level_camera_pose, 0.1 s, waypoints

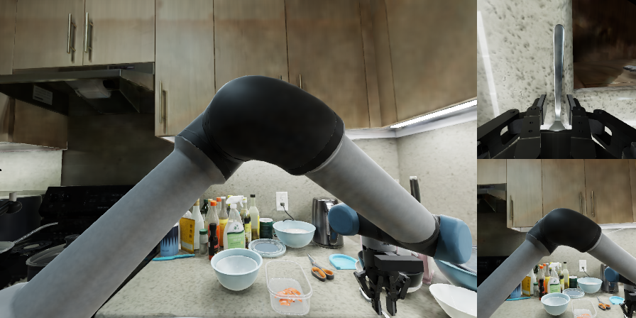R 384 373 495, 0 100 -1, -99 0 10, 26. Camera 398, 0 -7 100, 100 3 0
R596593374500600499401500510026

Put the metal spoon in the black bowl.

R596594374500600500401500510024
